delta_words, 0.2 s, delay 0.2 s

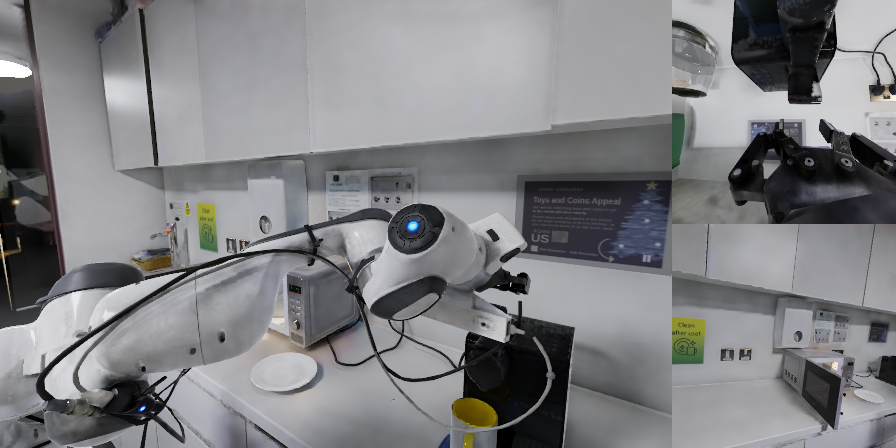R 311 208 612, 65 43 63, -69 0 72, 64. Camera 560, 0 14 99, 100 2 0

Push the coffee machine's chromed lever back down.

R left 5 down 2 tipnear 1 cw 1 close 1
